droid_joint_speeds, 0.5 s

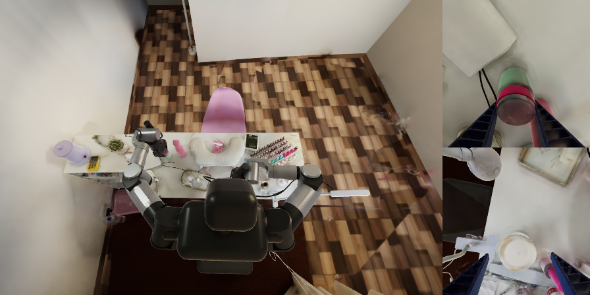R joints -67 -59 75 -126 -74 60 -110, 240 -57 102, -9 38 -92, 97 23 0, 82. L joints -64 60 -56 -47 87 79 15, 452 409 91, 0 0 -100, 97 -26 0, 49. Camera 26 -4 1234, 38 2 -92, 2 -100 -1

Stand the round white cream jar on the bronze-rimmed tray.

[0.04, 0.02, 0.03, 0.03, 0.06, -0.03, -0.01, 0.19, 0.08, 0.11, 0.01, -0.27, 0.01, -0.02, -0.15, 0.64]
